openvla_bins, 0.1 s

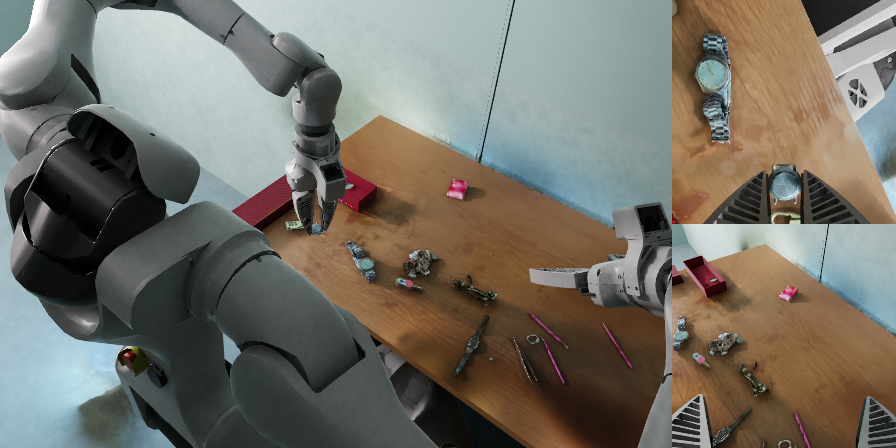R 361 67 984, -17 -1 99, 97 -16 16, 119. L -39 2 1282, -1 70 72, -92 28 -29, 25. Camera 983, 0 -70 -72

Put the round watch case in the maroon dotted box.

128 128 128 128 128 128 255 130 118 138 131 143 143 44
